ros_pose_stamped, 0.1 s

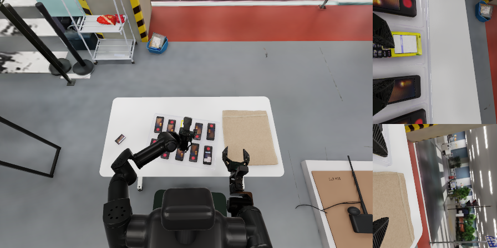R 436 -279 140, 99 -10 -12, -11 -99 -12, 95. L 569 3 60, 63 -11 -77, -17 -98 0, 54. Camera 66 -10 1243, 42 3 -91, 3 -100 -2
right_pose: {position: {x: 0.4359, y: -0.2792, z: 0.1397}, orientation: {x: -0.743, y: 0.083, z: -0.664, w: 0.007}}
right_gripper: {position: 0.0946}
left_pose: {position: {x: 0.5685, y: 0.0031, z: 0.0601}, orientation: {x: 0.937, y: -0.082, z: 0.338, w: 0.032}}
left_gripper: {position: 0.0538}

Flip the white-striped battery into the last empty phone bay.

left_pose: {position: {x: 0.5590, y: 0.0754, z: 0.0705}, orientation: {x: 0.937, y: -0.103, z: 0.333, w: 0.036}}
left_gripper: {position: 0.0577}
